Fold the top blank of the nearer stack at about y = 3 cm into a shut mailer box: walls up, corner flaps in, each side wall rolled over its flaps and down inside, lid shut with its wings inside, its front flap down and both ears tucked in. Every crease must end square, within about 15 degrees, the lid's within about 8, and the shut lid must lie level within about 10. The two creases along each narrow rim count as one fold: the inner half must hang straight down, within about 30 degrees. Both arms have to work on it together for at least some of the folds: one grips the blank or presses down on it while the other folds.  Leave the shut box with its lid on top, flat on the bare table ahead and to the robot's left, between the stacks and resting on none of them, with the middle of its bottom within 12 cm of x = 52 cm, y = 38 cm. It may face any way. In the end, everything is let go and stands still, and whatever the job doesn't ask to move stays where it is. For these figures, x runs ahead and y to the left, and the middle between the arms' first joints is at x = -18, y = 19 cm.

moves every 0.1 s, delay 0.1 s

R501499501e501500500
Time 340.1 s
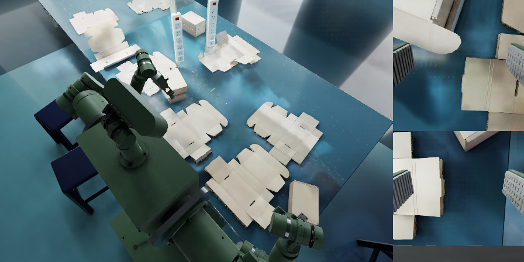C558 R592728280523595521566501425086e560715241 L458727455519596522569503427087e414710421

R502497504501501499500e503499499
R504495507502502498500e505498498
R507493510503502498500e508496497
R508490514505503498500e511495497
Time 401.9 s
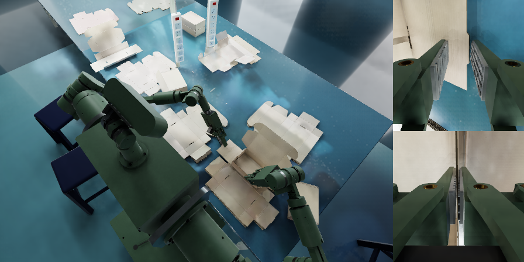C558 R562750335475593528425500434001e591688239 L538753384542581458449559562023e430704420

L503493497
L502486498
L503480497
L503477496
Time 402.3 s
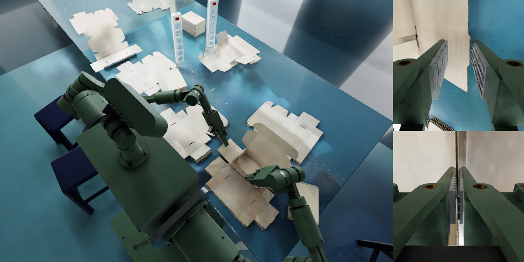C558 R562750335475593527425500434001e591688239 L539749383542581459449559562025e432703420

L505476495
L507477494
L508478492502500501500
L509479491502500502500
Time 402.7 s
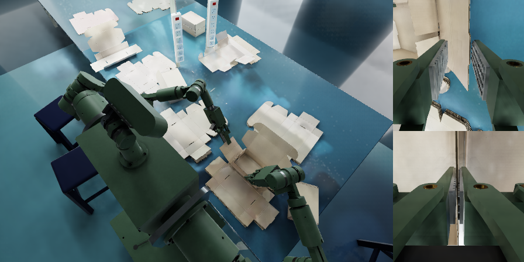C558 R562750335475593528425500434002e591688239 L541739380542581459448558563025e437699420

L511480489502500502500
L511482488503500502500
L512484487503500502500
L513485486503500502500
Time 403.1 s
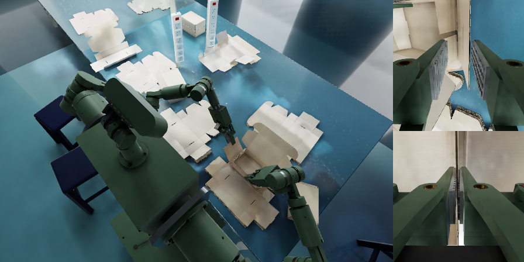C558 R562750335475593528425500434002e591688239 L546731375539584462446554565025e446692418

L514487485503500502500
L515489484502500502500
L509493491
L502498498
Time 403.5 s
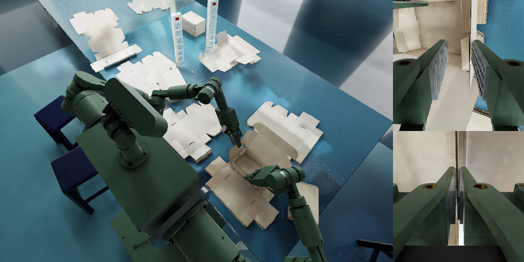C558 R562750335475593528425500434002e591688239 L551726370536586465445550567025e454685414

L496491504
L492481508
L495487505498495501500
L499497502497491503500
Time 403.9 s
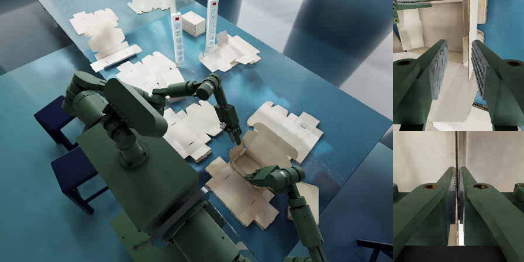C558 R562750335475593528425500434002e591688239 L549722371537586465444550565025e454684414

L499501501493482507496
L499501500489473509500
L499501500489472509492
L499501500489472510495
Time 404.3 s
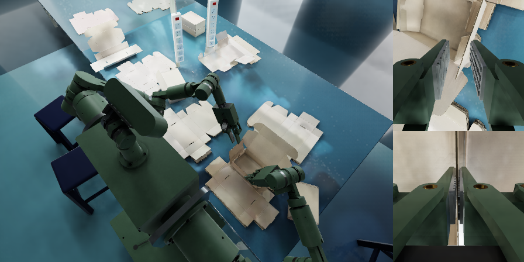C558 R562750335475593528425500434002e591688239 L549722372538586467421549538020e454687411

L499501500488472510493
L499501500488472509500
L499501500489472510494
L499501500489472510500
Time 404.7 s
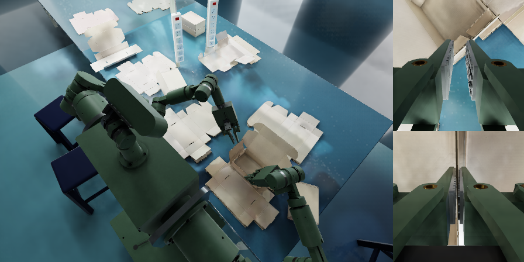C558 R562750335475593528425500434002e591688239 L548722372539587469408538491012e454690405

L499500500488472510495
L499501499488472510500
L499501500489472509493e501501494
L499501500489472509500e500501497
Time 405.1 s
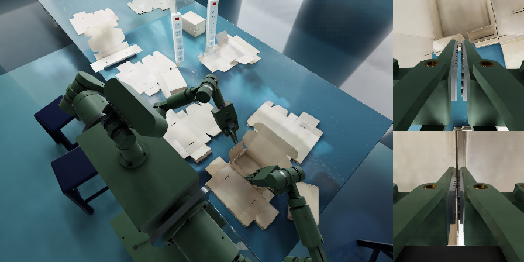C558 R562750335475593528425500434002e591688239 L548723373538588470418518446001e455691398

L499501501494485505500
hold
hold
hold
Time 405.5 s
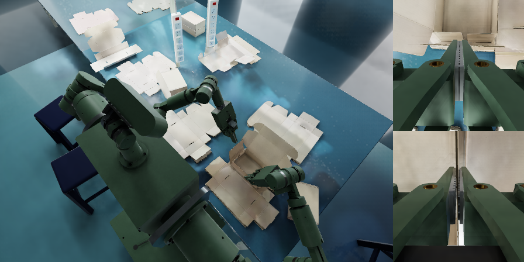C558 R562750335475593528425500434002e591689240 L548723373538588471428508431000e455692397

R498500502 L497500503
R496500504 L494501506
R494500507 L494501506
R492500509 L494501506e496500512
R491500510 L493501507e495500514
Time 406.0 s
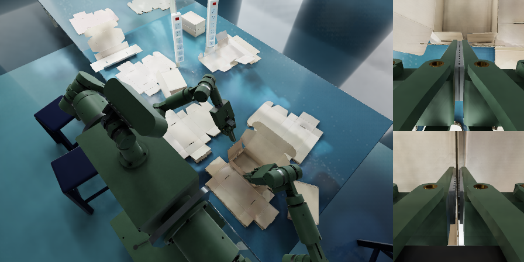C558 R560750337475593528425500433002e590689242 L545723375538588471428508431000e454693399

R491500510 L493501508
R493500508e493506507 L494501507500500501500
R495500505e493507505 L493501507
R497500502 L496500504
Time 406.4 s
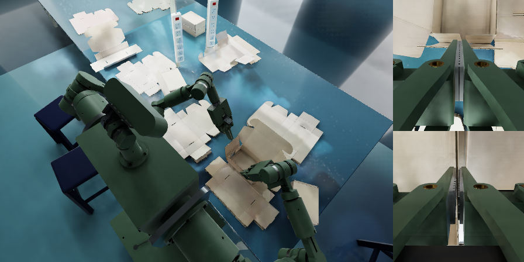C558 R557750341475593528425500434002e589690246 L542724378538588471428508431000e452694402

hold
L503506498
L505511496
L505508495
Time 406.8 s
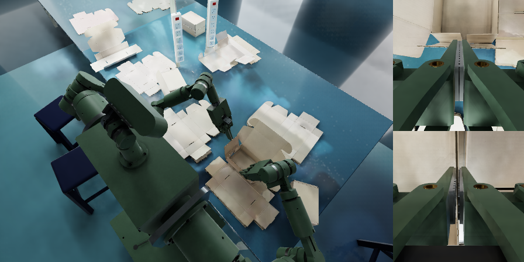C558 R556750341475593528425500433002e588690247 L543725378538588471428508431000e451695403

L505504495501499499500
L505501494502498498500
L506499492502499498500
L507499491502499498500e501499501
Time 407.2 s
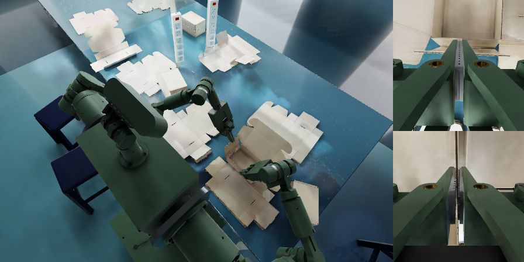C558 R556750341475593528425500433002e588691247 L545727376540588473430511430000e451696401

Re496505499 L507500491502498498500e500500501
Re496506499 L508502491502498498500
L510503488502498497500
L510504488502498498500
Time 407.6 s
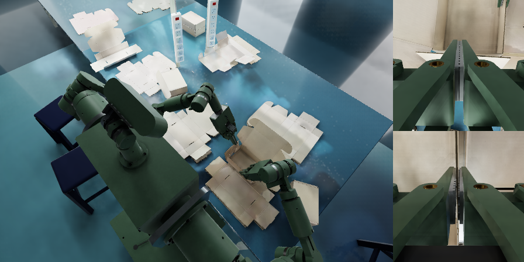C558 R556750341475593528425500434002e587692247 L549727372544587477432515428000e452696400

L510505488502499499500
L510506488
L510507488
L509509490
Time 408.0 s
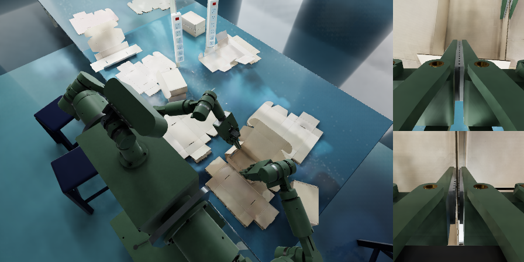C558 R556750341475593528425500434002e587692247 L553729366546587480433518428000e453696396

L508510491
L507512491
L507513492
L505514493
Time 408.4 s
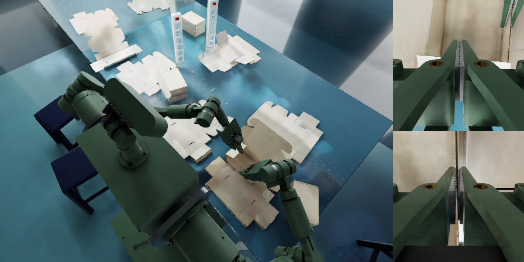C558 R556750341475593528425500433002e587692247 L557734362546587480433518428000e453695394

L504515494502500500500
Re497504499 L503516497504499502500
Re497505499 L501517498504499504500
L500516500504500504500
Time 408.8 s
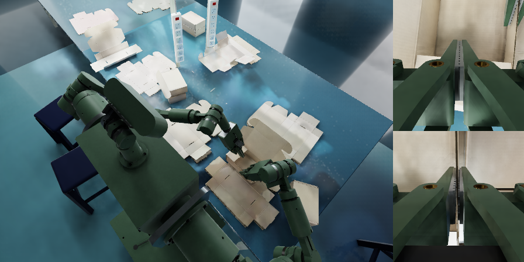C558 R556750341475593528425500433002e587692247 L558741360544588483433520428000e454695392

L499515502505500504500
L496514504507500505500
L494514505508500506500
L493512507510500507500
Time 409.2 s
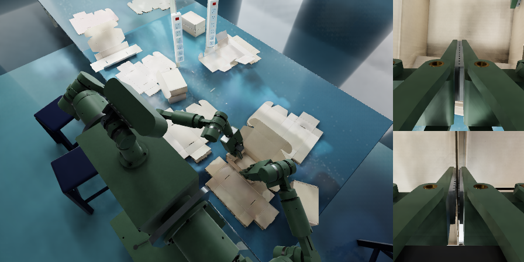C558 R556750341475593528425500433002e586693247 L557748362537592492432521430000e457692389

L492510509512500509500
L496504505506499505500
hold
L503493500501500499500
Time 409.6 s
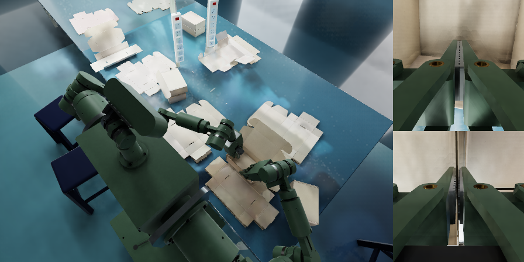C558 R556750341475593528425500434002e586693247 L555751364529596503430523432000e461686386

L505486501502500497500
L503477502499499496500
L499473503496499496500e495507504
L499471504495500495500e495507505
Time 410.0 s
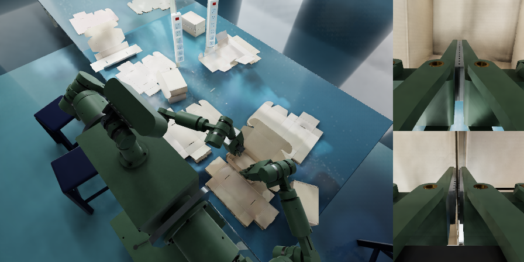C558 R556750341475593528425500433002e586693247 L556744365533594503432526432000e461687387

L498472504495500496500
L499485503497500498500
L500497500
hold
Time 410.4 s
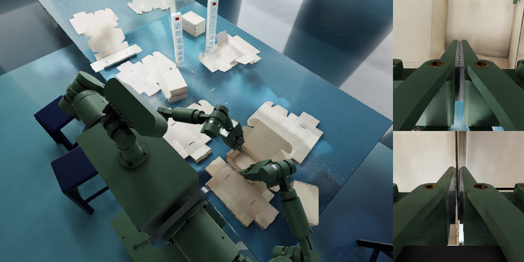C558 R556750341475593528425500433002e586693247 L555735366537593498433525430000e459689389

hold
hold
L490499511490502497500
L479498523479505494500
L477501527477505494500
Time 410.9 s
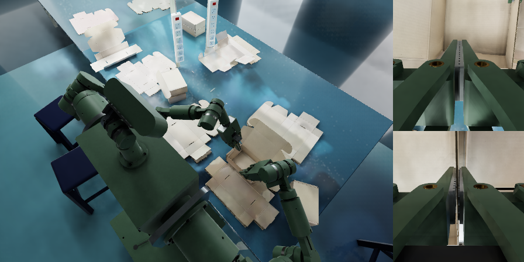C558 R556750341475593528425500433002e586693247 L552734369540591486431519430000e455693393

L479500524479504494500
L487505515489501496500
L496510504
L498519501
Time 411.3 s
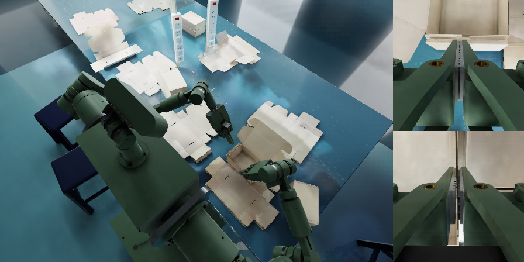C558 R556750341475593528425500433002e586693247 L545735377545582464429508430000e443703402

L498527502e489508503
L498518502e493504504
L498506501
L503501496
